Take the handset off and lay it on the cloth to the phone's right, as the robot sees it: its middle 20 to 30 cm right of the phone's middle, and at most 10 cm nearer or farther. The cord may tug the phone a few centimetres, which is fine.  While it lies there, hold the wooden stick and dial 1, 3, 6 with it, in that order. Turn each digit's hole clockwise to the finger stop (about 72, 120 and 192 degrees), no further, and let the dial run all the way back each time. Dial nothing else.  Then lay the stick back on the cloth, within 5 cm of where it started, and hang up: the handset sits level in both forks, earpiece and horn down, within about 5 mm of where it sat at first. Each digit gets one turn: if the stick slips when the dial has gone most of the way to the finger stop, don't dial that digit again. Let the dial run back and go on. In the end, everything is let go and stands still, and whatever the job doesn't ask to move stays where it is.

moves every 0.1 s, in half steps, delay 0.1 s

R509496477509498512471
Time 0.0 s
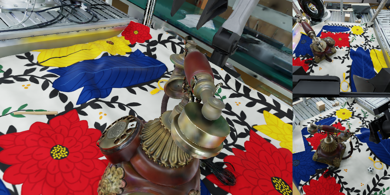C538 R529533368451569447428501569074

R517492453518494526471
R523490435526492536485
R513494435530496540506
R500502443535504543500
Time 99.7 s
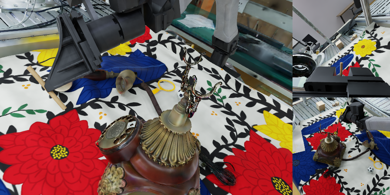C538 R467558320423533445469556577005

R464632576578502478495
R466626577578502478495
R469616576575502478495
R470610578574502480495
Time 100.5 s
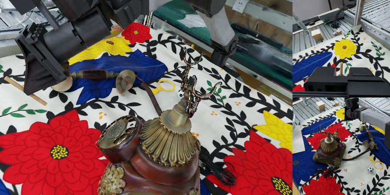C538 R454573331425559471472512595005

R508592530519500487495
R503574522514500491495
R502572521512500491495
R503578520512500491495
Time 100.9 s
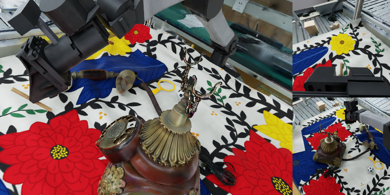C538 R454579333427563474473507596005

R503582520512500491495
R501586518510500493495
R503588517510500493495
R503588517509500492495
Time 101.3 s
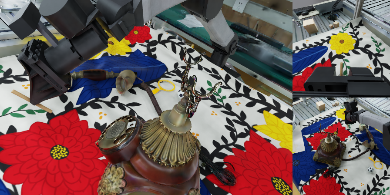C538 R455581333427563475472507596005

R503584517509500492495
R503576517509500492495
R503570517508500493495
R503566517508500493495
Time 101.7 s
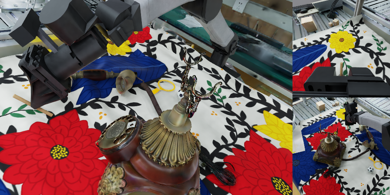C538 R455583333427564475473506596005

R503566517508500493495
R503564517508500493495
R504560518508500493495
R507556518509500492495
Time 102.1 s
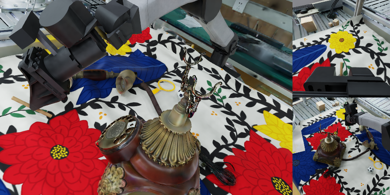C538 R454584333426563475472506596005

R511552518510500490495
R515544516511500488494
R516530512507500490494
R515510506505500494494
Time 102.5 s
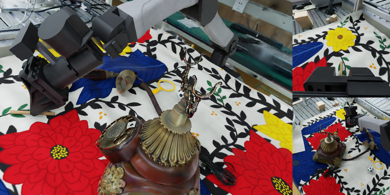C538 R453591335427564476473505596005

R515506506505500494495
R515506506505500494495
R515506506505500494495
R515506506505500494495
R515506506505500494495
R515506506505500494495
R514506505505500494495
R514506505505500494495
R514506505505500494495
R514506505505500494495
R512506504504500495495
R511504505504500495495
R510504507504500495495
R510504507504500495495
R510504507504500495495
R508504506
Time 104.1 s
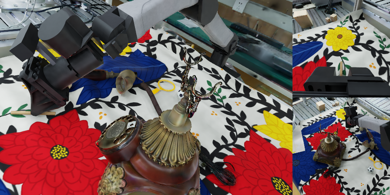C538 R453591335427564477473504596005

R506504505
R503504502
R503504500
hold
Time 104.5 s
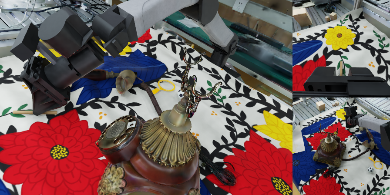C538 R454591335428565477473504596005

R502504501
R502504501
R502504501
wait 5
R500504500500500500526
R500504500500500500526
R500504500500500500523
R494504505
R491504508
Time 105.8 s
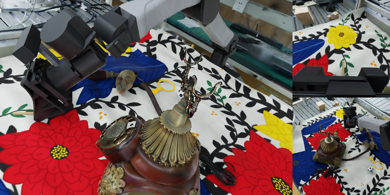C538 R455591334428566477472503596031

R492504507
R492504507
R486482502495502504500
R480462497493502510500
R481434499494502508500
R484406501495502506500
R486380502495500504500
R482356497492500507500
